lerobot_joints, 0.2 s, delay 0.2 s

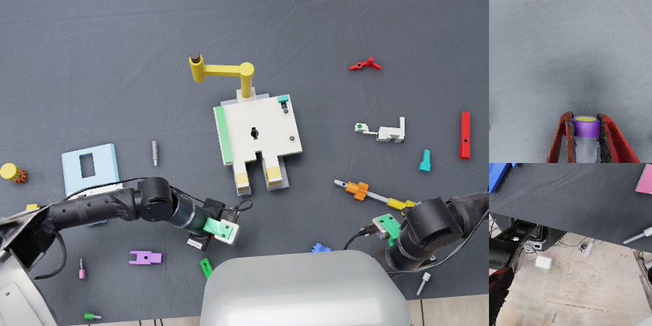R joints 25 122 -23 -2 -90 86, 151 -249 155, -28 2 -96, 21 -97 -8, 99. L joints -11 139 -59 9 56 45, 272 82 52, -25 -52 -82, -87 48 -4, 20. Camera 169 47 1035, 26 -3 -97, -10 -99 0
{"right_j1.pos": 25.1, "right_j2.pos": 121.8, "right_j3.pos": -23.1, "right_j4.pos": -1.6, "right_j5.pos": -89.8, "right_j6.pos": 85.7, "right_grip.pos": 100, "left_j1.pos": -10.5, "left_j2.pos": 139.4, "left_j3.pos": -59.4, "left_j4.pos": 9.2, "left_j5.pos": 56.1, "left_j6.pos": 44.8, "left_grip.pos": 20}

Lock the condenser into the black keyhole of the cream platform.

{"right_j1.pos": 25.1, "right_j2.pos": 121.8, "right_j3.pos": -23.1, "right_j4.pos": -1.6, "right_j5.pos": -89.8, "right_j6.pos": 85.7, "right_grip.pos": 100, "left_j1.pos": -9.9, "left_j2.pos": 137.1, "left_j3.pos": -49.1, "left_j4.pos": 29.5, "left_j5.pos": 48.2, "left_j6.pos": 22.1, "left_grip.pos": 0}
